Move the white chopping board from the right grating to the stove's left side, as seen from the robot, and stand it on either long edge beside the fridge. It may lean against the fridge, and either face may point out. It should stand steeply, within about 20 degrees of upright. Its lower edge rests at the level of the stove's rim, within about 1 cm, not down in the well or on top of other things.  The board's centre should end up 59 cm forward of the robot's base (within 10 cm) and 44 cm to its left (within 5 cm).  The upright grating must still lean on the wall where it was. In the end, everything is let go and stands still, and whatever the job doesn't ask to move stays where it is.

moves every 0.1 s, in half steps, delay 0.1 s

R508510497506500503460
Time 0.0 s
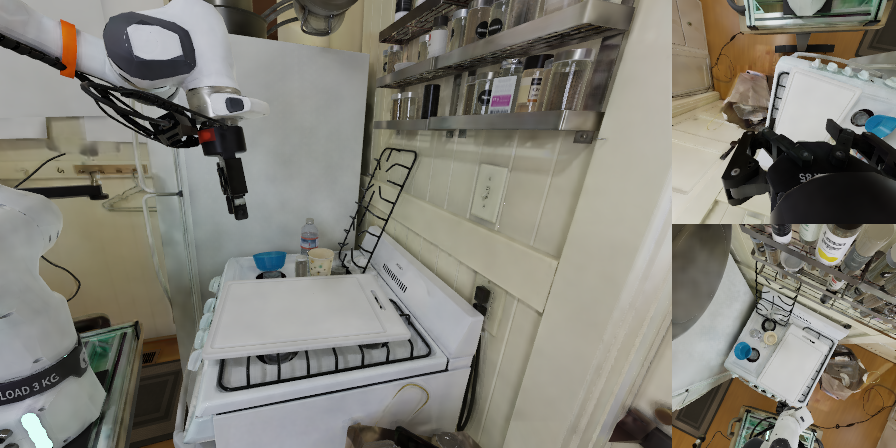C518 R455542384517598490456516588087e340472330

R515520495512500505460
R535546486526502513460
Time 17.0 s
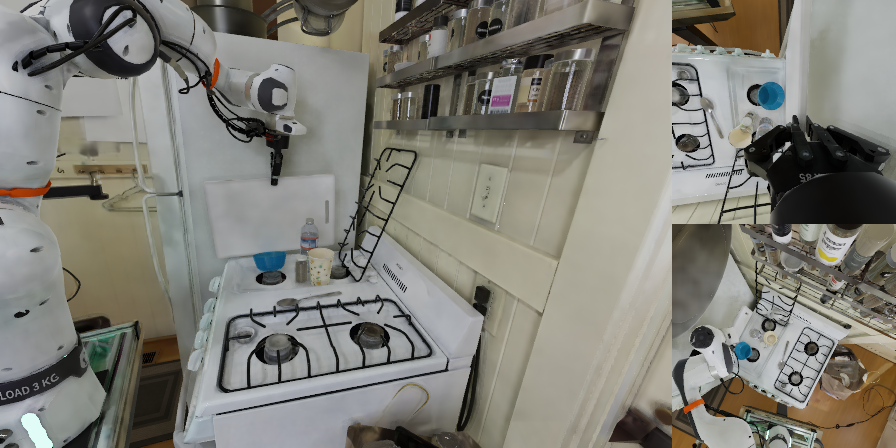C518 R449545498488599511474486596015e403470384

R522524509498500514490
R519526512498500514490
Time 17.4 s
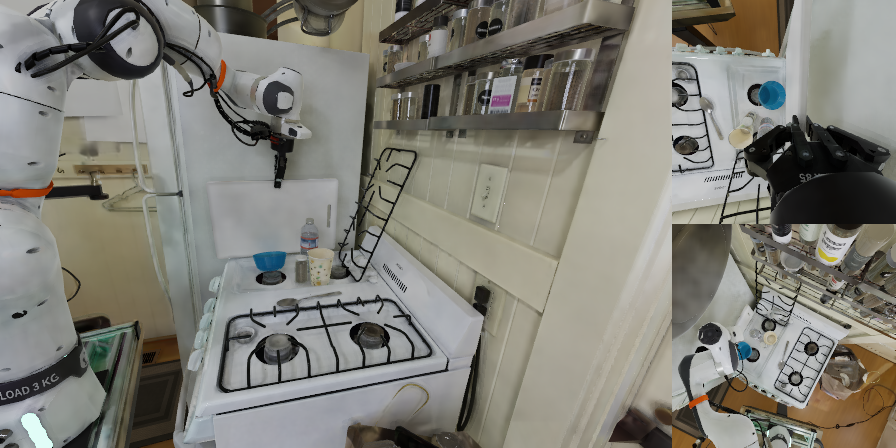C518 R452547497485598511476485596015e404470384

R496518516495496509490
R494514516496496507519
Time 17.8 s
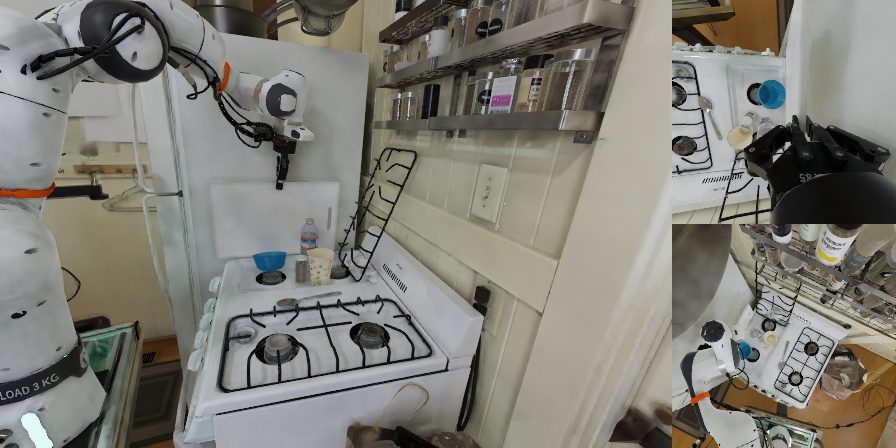C518 R453547498484598512476484596020e405471385

R490530505492498509509
R489548498489498509500
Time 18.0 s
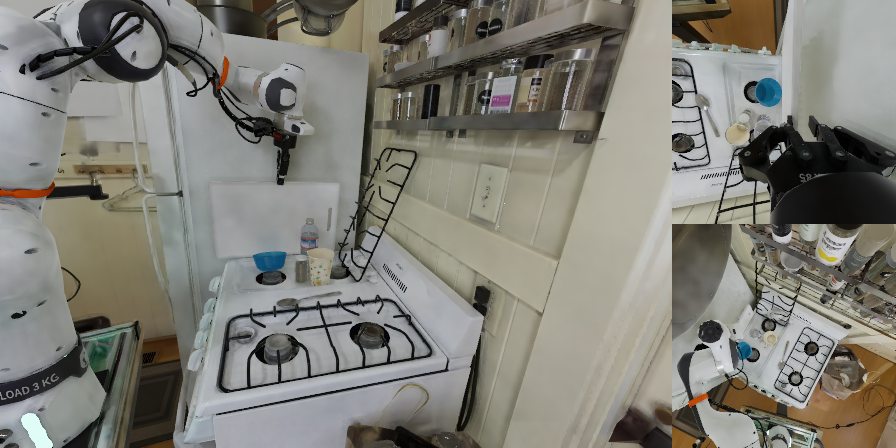C518 R453543499485598514475483595033e405471385

R492552500490498507500
R496546504493498505500
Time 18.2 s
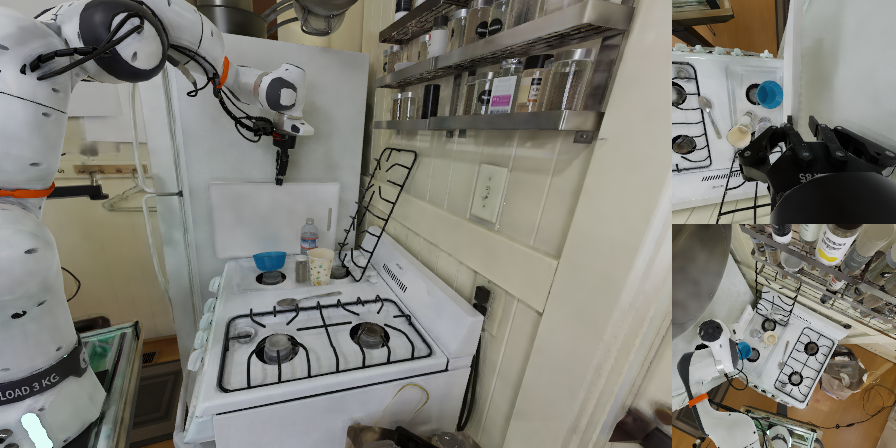C518 R453545498483598512475484596033e405471385

R499530507
R502512507
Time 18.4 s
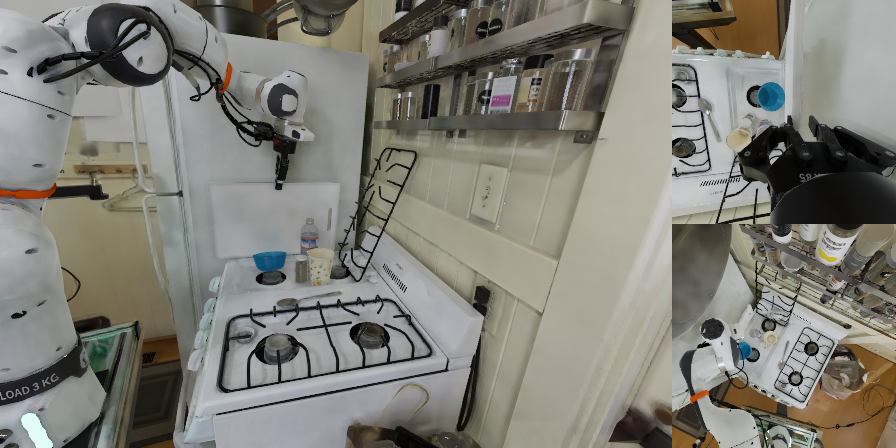C518 R452549498481598510475486596033e406473386

R502498504
R501490501
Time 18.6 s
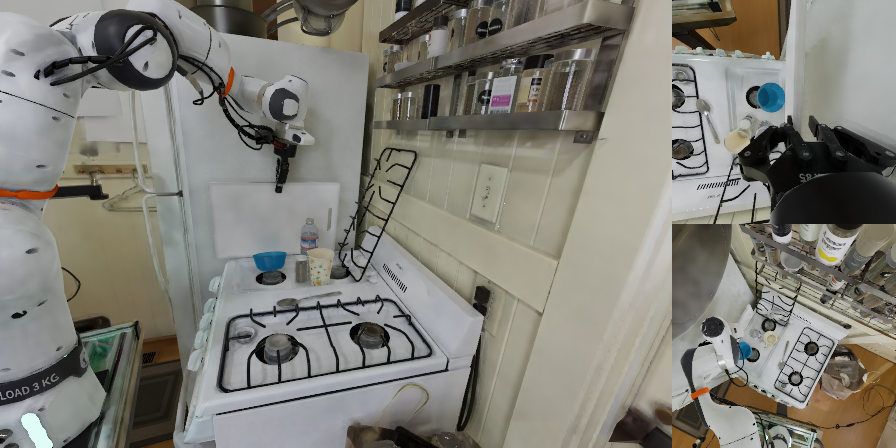C518 R452551499481598509475486596033e407474388

R501490499504502498500
R501490499508504500500
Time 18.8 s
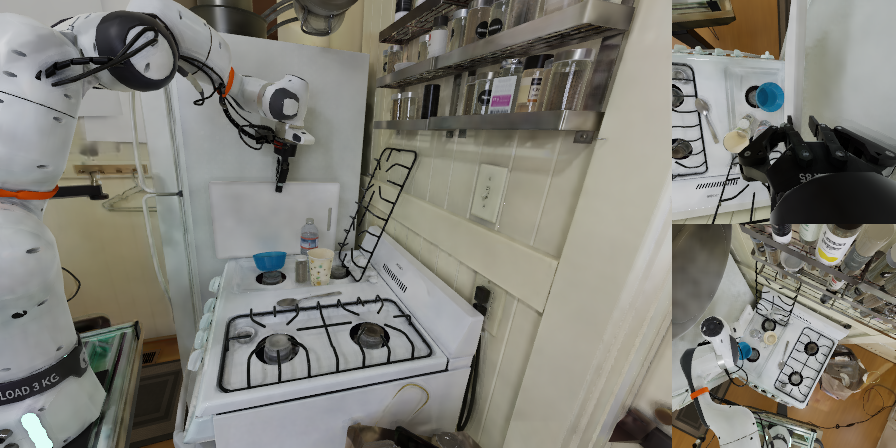C518 R452550500481598510475486596033e407474388

R503490500514506499500
R503490503520508499500
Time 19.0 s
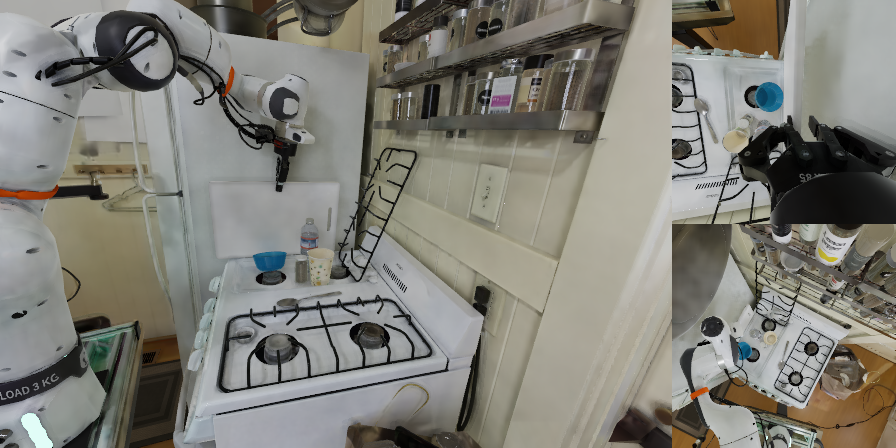C518 R452549501480597512476484596033e407474388

R500492503525508499500
R496494499530508500500
